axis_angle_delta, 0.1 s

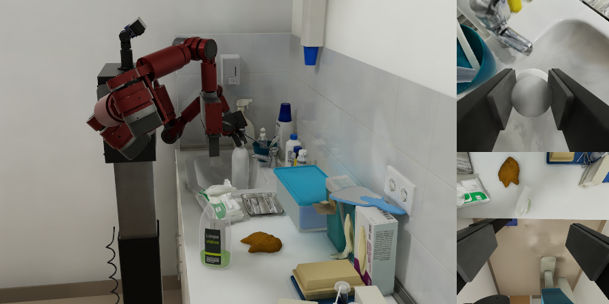R 262 -505 413, 3 -1 -100, 2 -100 1, 78. L 482 313 138, 38 -37 -85, -71 -70 -1, 32. Camera 138 -1767 859, 13 93 -34, 99 -13 0

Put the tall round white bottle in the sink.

left position: 0.0 0.1 -1.0; rotation: 0.85 0.52 -0.05 0.2; gripper: 0.0
